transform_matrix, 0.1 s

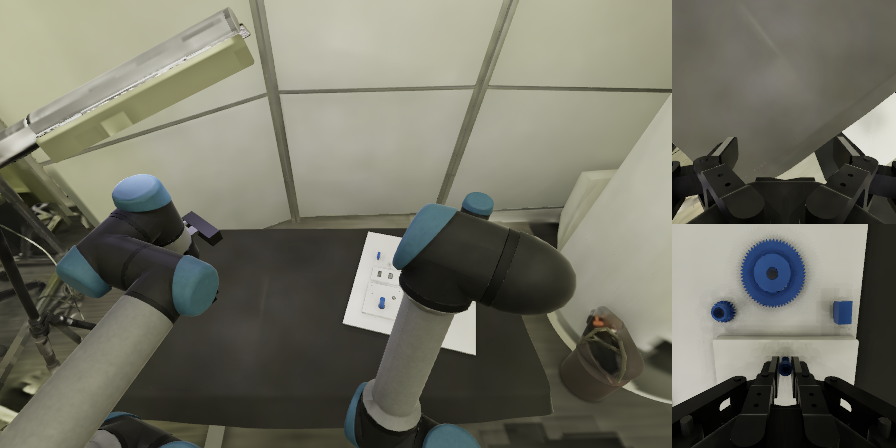R 536 -442 53, 0 0 -100, -31 -95 0, 11. L 331 247 320, 2 -2 -100, -66 -75 0, 85. Camera -113 -48 970, 69 -2 -72, -5 -100 -2
right matrix: 0.950 -0.312 -0.001 0.536 -0.312 -0.950 -0.001 -0.442 0.000 0.002 -1.000 0.053; gripper: 0.011
left matrix: 0.749 -0.663 0.024 0.331 -0.662 -0.749 -0.020 0.247 0.031 -0.001 -1.000 0.320; gripper: 0.085

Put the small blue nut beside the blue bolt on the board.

right matrix: 0.950 -0.312 0.005 0.536 -0.312 -0.950 -0.003 -0.437 0.005 0.002 -1.000 0.072; gripper: 0.000
